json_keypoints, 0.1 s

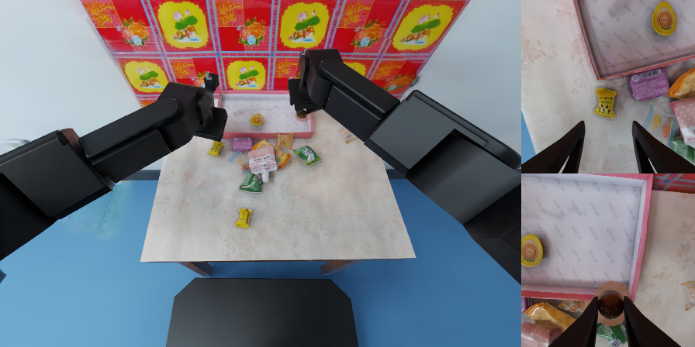R 685 -96 93, 23 2 -97, 10 -99 0, 25. L 603 143 91, 34 -8 -94, -24 -97 0, 47. Base. Camera 221 23 557, 49 -1 -87, 1 -100 2
{"right": {"points": [657.7, -99.1, 209.9, 683.0, -74.0, 93.2, 687.6, -118.8, 93.2]}, "left": {"points": [562.5, 152.8, 203.8, 595.2, 110.2, 91.4, 611.2, 175.3, 91.4]}, "base": [0.0, 0.0, 0.000]}

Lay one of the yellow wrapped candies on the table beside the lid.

{"right": {"points": [666.2, -105.4, 194.1, 693.4, -84.9, 77.5, 697.3, -123.6, 78.0]}, "left": {"points": [569.4, 153.7, 191.3, 601.6, 108.3, 79.7, 622.4, 172.8, 80.0]}}
